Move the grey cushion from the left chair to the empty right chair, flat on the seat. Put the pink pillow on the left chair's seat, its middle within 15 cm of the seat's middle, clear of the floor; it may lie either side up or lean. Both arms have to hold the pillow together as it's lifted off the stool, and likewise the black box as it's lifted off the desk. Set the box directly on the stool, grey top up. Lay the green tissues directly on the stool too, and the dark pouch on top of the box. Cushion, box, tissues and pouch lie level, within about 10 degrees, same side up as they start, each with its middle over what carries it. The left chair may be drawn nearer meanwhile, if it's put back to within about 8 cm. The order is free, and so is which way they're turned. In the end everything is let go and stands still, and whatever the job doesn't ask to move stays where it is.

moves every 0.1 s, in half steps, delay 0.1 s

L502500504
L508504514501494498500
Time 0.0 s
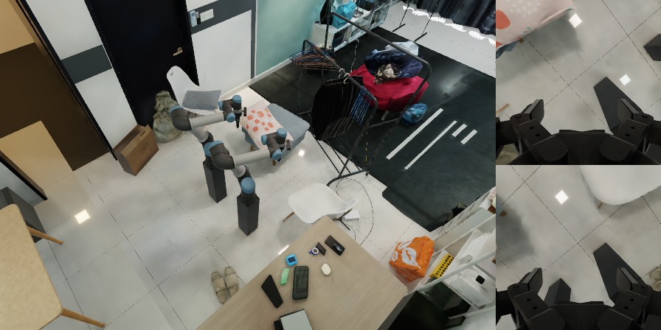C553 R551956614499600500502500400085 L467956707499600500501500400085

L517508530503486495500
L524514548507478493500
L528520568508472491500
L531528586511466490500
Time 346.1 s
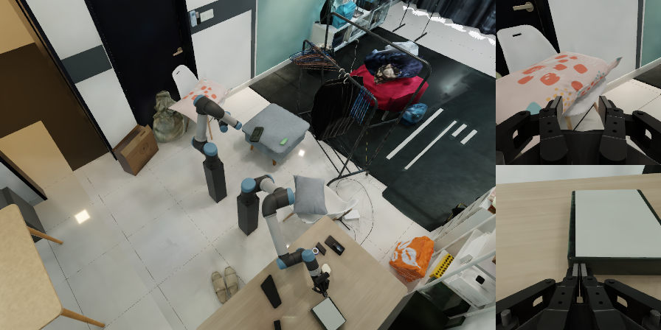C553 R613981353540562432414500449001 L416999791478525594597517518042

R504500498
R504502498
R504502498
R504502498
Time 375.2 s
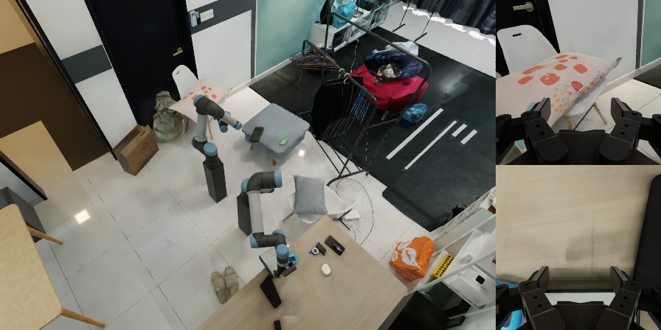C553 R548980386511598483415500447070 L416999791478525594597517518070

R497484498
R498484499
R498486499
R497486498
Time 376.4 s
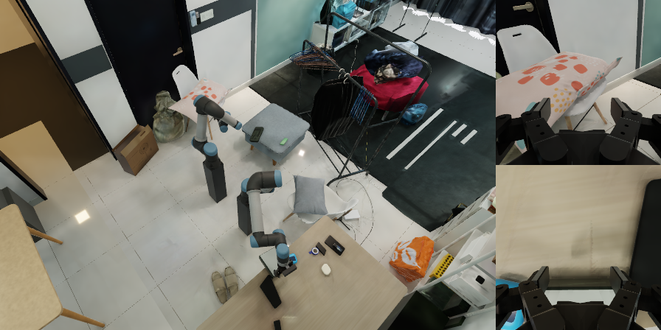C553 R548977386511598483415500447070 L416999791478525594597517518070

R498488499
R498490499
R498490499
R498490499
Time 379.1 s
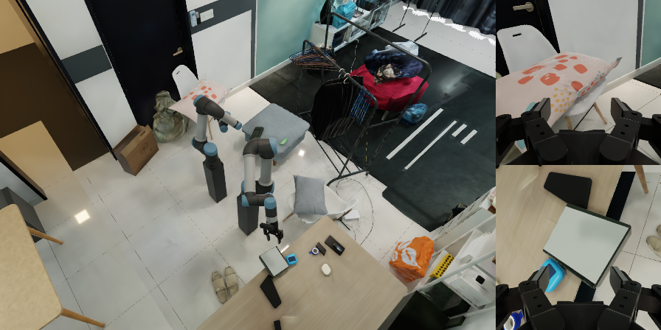C553 R533952430512582444419541542070 L416999791478525594597517518070

R498504499
R500504500
R500504500
R500504500
R500504500
R500504500
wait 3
R501504498
R504514498496504500500
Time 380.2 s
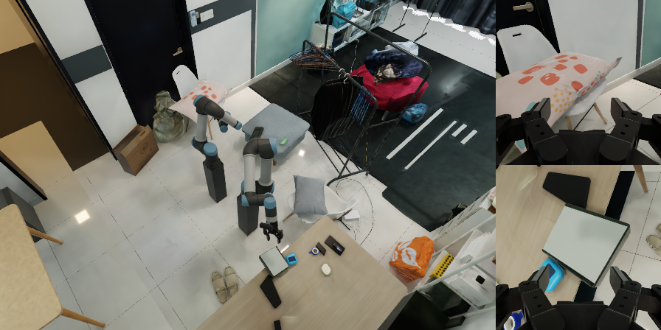C553 R533952430512582444419541543070 L416999791478525594597517518070

R506526494492510497500
R509538496487516494500
R513544499485520490500
R514550504481522488500
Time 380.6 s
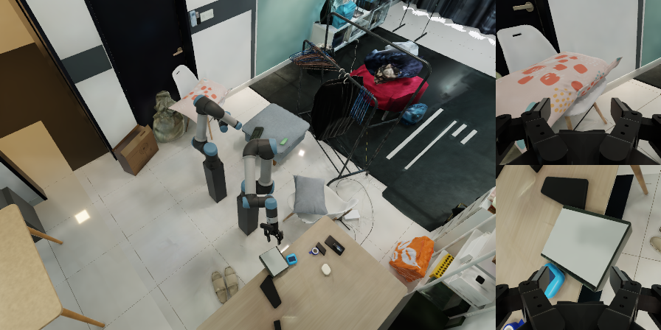C553 R534957429509578438423545546070 L416999791478525594597517518070

R517552511481522485500
R516550520477522483500
R515546529477522481500
R511540535478524479500
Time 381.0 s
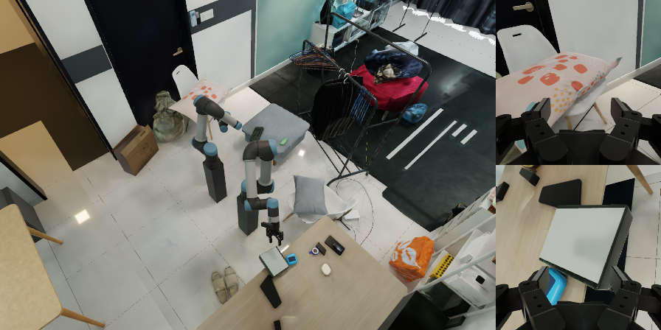C553 R536966432507569428435558549070 L416999791478525594597517518070

R510532540480522480500
R509526541481518481500
R507518538485514483500
R504512531488510485500
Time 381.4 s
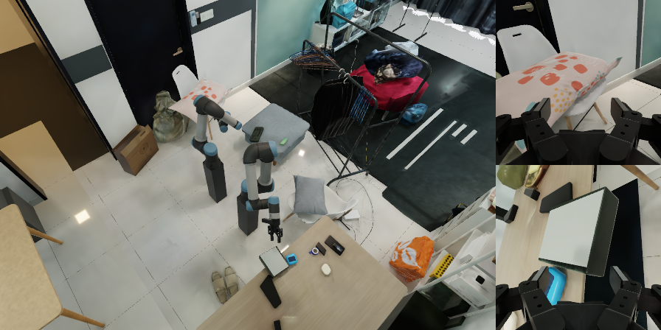C553 R538971438505558419449571548070 L416999791478525594597517518070

R503506521492506490500
R502504511496502495500
hold
hold
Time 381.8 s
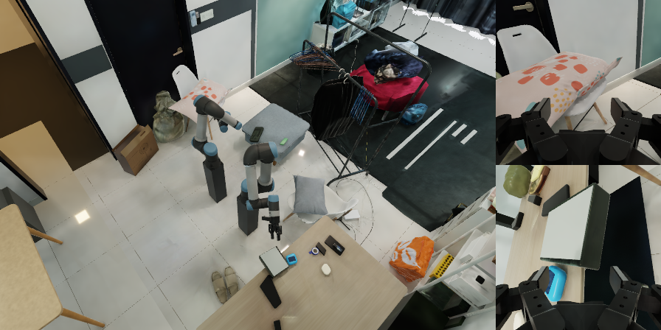C553 R538972442505554416455576546070 L416999791478525594597517518070

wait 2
R501500498
R502500494498502499500
R501502487492504497500
R503502481489506495500
R503502476484508492500
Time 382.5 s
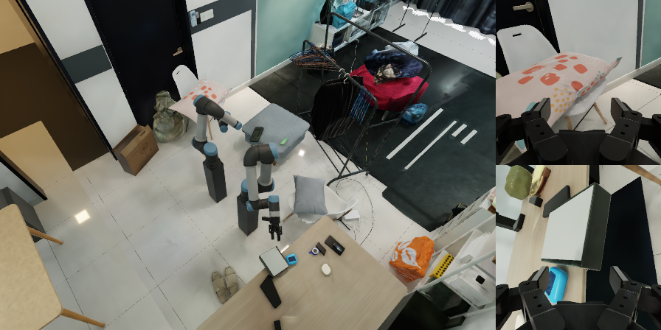C553 R538973441504552414456578545070 L416999791478525594597517518070

R504502474483510489500
R504506472480510487500
R504508474478510486500
R504512479475510487500
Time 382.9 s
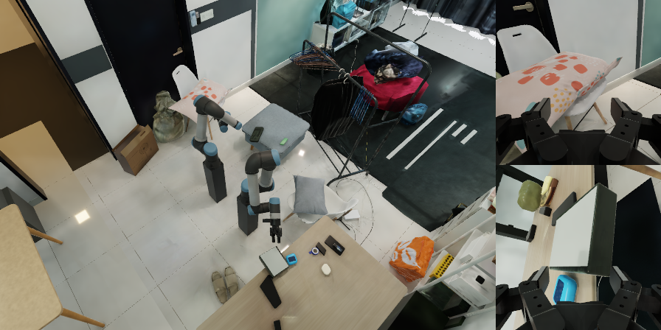C553 R539974436502542409464585538070 L416999791478525594597517518070

R502512485475512484500
R502516489473512483500
R499518497474512481500
R500522504474510481500
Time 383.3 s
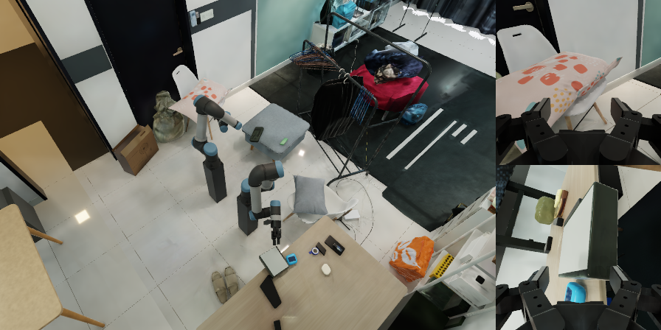C553 R539976434499526404475593526070 L416999791478525594597517518070

R497522512475508479500
R496522517475508479500
R493522522477508481500
R493520522480506483500
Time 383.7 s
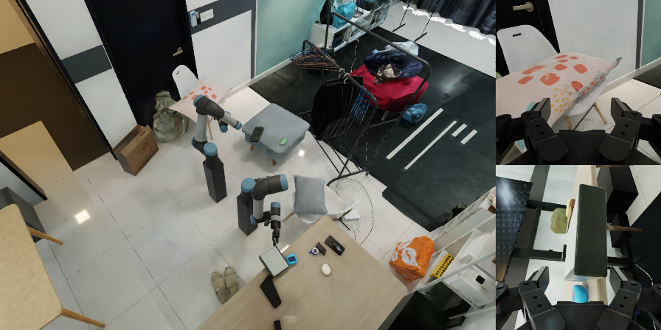C553 R539981436496511401489599512070 L416999791478525594597517518070

R492518523484504485500
R493516522487504487500
R494512517489504491500
R496508510493502493500
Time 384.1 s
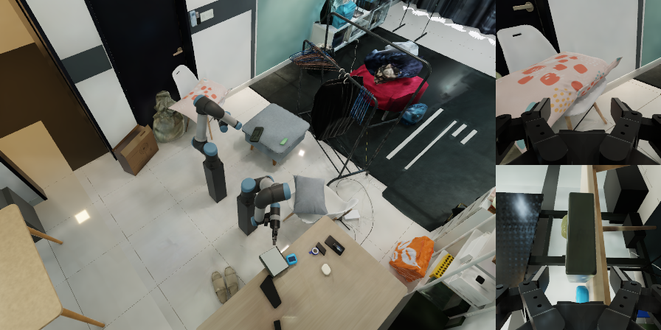C553 R537984440493502400498600502070 L416999791478525594597517518070

R500502504
hold
hold
hold
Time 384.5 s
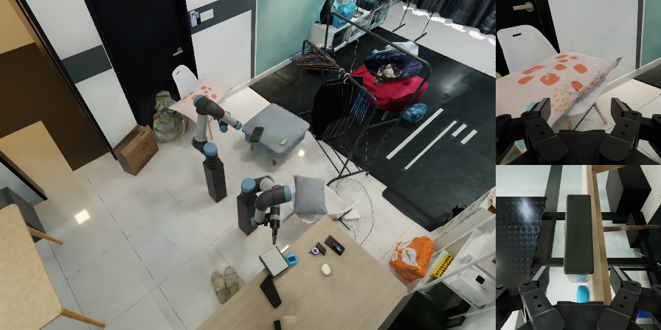C553 R537985441493500400500600500070 L417999791478524594597517518070

hold
L512496500501502503500
L545482500500512507500
L594462498501524513500
L645438492502538520500
L686420479504550527500
L718402458507560530500
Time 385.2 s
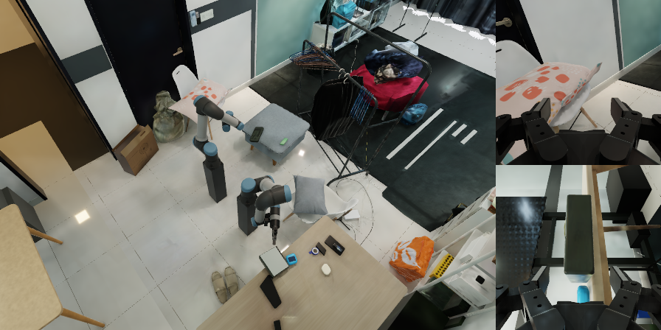C553 R537984441493500400500600500070 L434996790491522597597526503070

L739386429512566534500
L748374399517570537500
L743368370523572538500
L732364344529574537500
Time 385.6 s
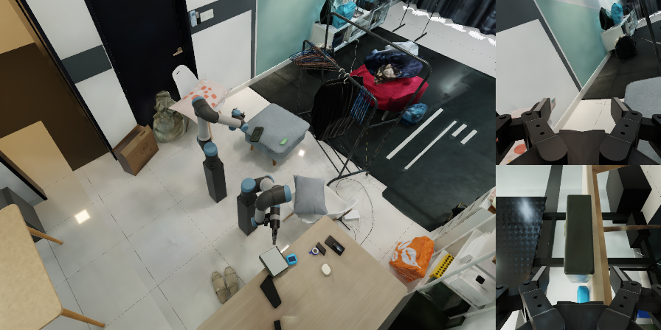C553 R537984441493500400500600500070 L476976776527517595582547468070

L707362323533572533500
L678364310536568530500
L646370306537564524500
L616380313537558521500
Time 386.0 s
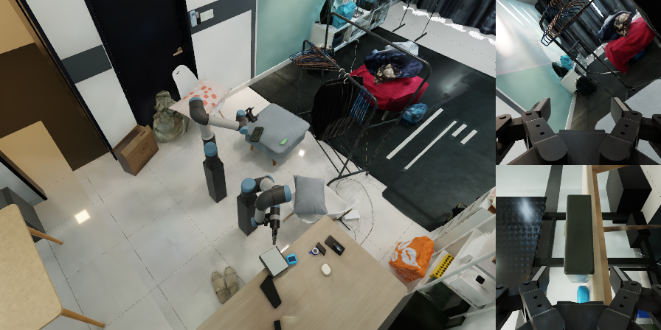C553 R537984441493500400500600500070 L512952745563509577551570451070

L584396331534550514500
L558414357530540509500
L536434390523530505500
L521458433515520502500
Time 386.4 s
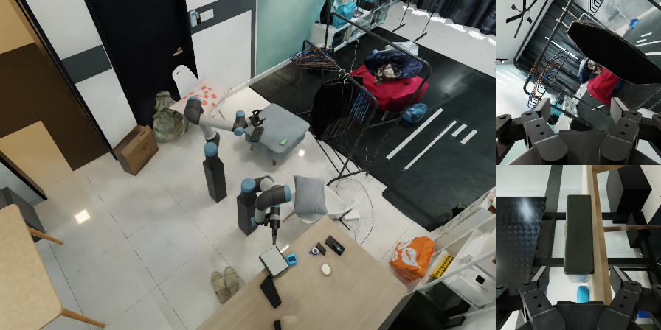C553 R537984441493500400500600500070 L528933714584501554528585455070

L509480470506508502500
L504494490
L502498497
hold
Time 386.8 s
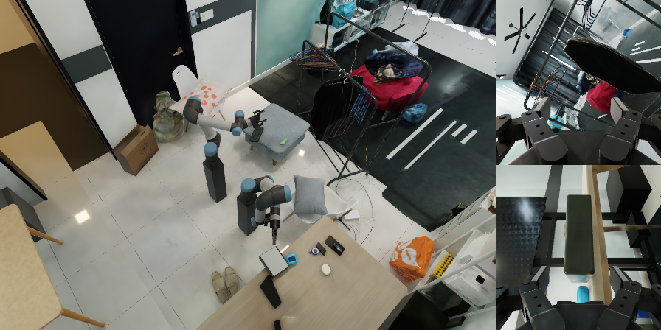C553 R537984441493500400500600500070 L529931710586500552526586457070

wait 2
L506498490500504500500
L522494465502508501500
L546492427506516502500
L569488383508524503500
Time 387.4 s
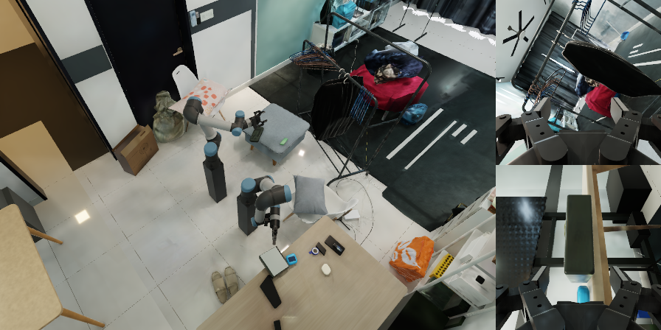C553 R537984441493500400500600500070 L532930705588500548523587457070

L585486340511534502500
L591482297512542503500
L586482261515546502500
L573480224516550501500
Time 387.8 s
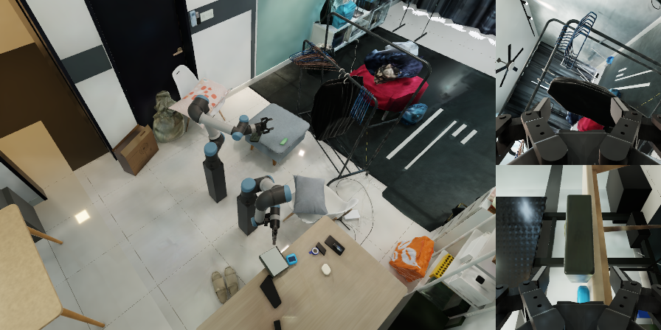C553 R537984441493500400500600500070 L546928677596499529514590458070

L551482191517554499500
L524488295511536498500
L504488280511538498500
L481486246514542497500
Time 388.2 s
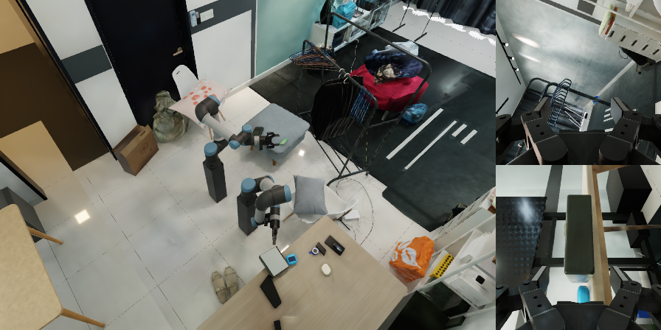C553 R537984441493500400500600500070 L554925631600497501503593464070

L479490271513538499500
L455490272512538496500
L425490249511544493500
L430492274510538495500
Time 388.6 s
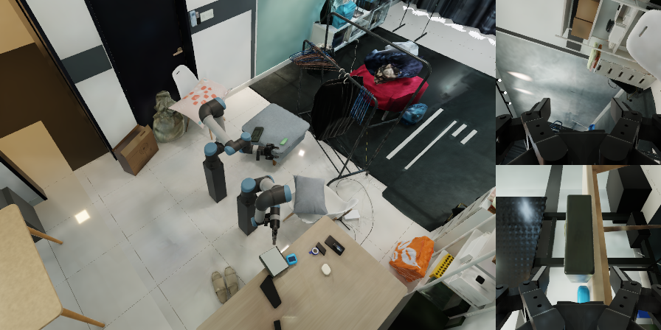C553 R537984441493500400500600500070 L547923581596496471496596473070

L407494287510538495500
L382492279511540493500
L392492304510536492500
L381496325507532493500
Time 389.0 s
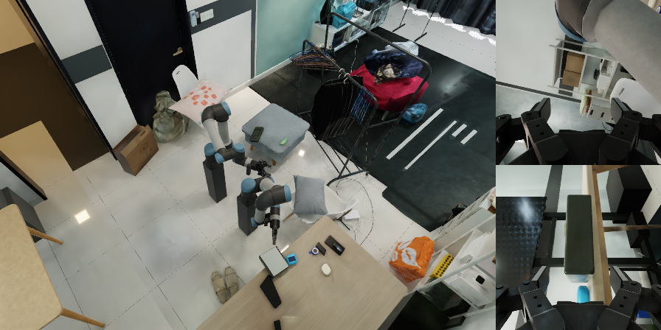C553 R537984441493500400500600500070 L530921546587495451494598480070

L361496327507534493500
L310496285509544489500
L323496324509538489500
L345498366505530492500
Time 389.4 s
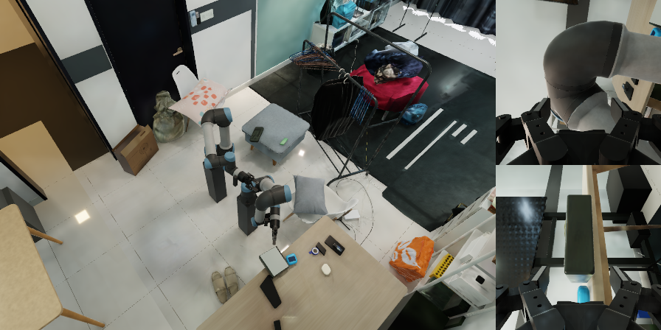C553 R537984441493500400500600500070 L504921514573493433496599485070

L380498402504522493500
L425500443502514497500
L468500475501506498500
L492500495
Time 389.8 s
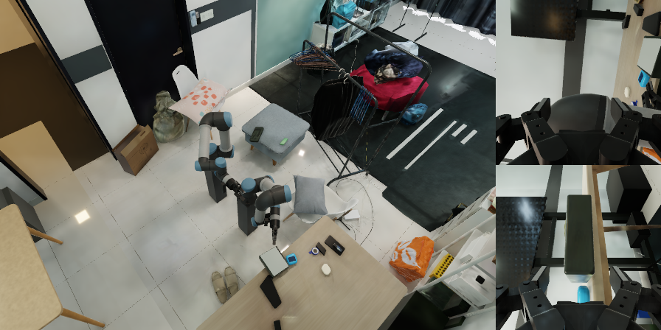C553 R537984441493500400500600500070 L484920497564492423498599488070

hold
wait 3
L503506488
L509516456503502499500
L517534409
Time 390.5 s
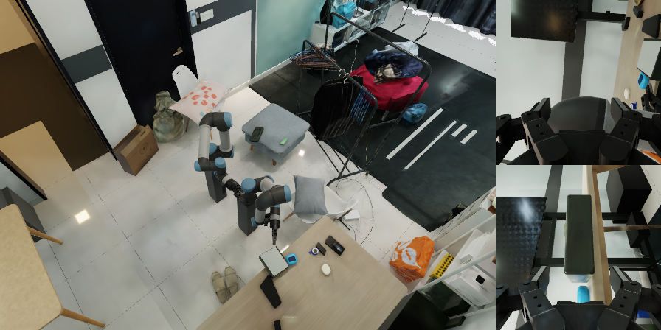C553 R537984441493500400500600500070 L484921495563492423498599488070

L529556365507504497500
L541584334507504497500
L552614317509504496500
L562644317508504498500
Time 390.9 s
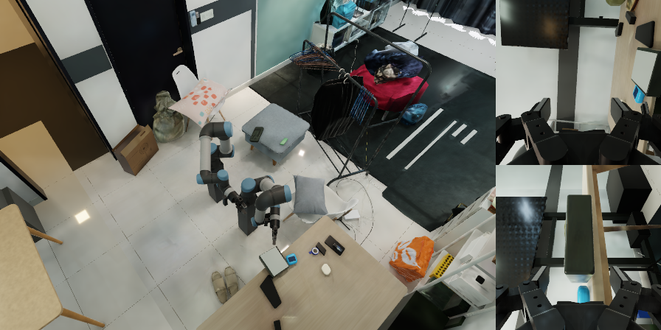C553 R537984441493500400500600500070 L488932471561494421499600492070

L569668324508504498500
L574682343508504498500
L569686369508504498500
L563670400507504500500
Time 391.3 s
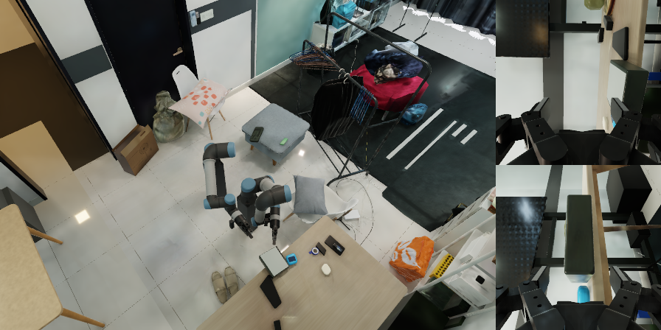C553 R537984441493500400500600500070 L499962440559498419500600497070

L550640432
L536592461
L519542486
L510512499
